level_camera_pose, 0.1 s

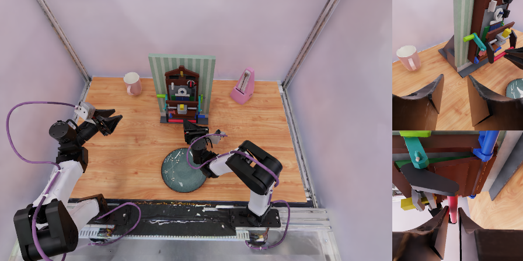R -24 772 488, -12 11 99, 2 99 -11, 13. L -295 662 456, 62 -4 79, 79 1 -62, 38. Camera 917, 2 86 50, 100 -2 0
R494693372488511599502599489013 L426665364562496579579501438038

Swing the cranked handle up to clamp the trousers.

R494685369488504599499600496010
